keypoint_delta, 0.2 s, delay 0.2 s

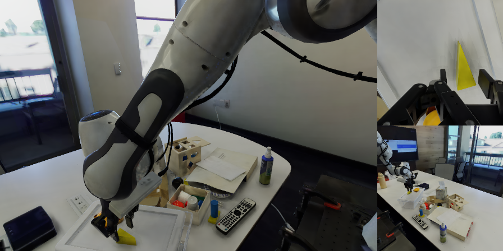R -196 480 429, 3 100 1, -54 3 -84, 46. Camera 629, -1 37 93, 100 3 0

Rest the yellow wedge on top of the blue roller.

R490509500473501464516498531
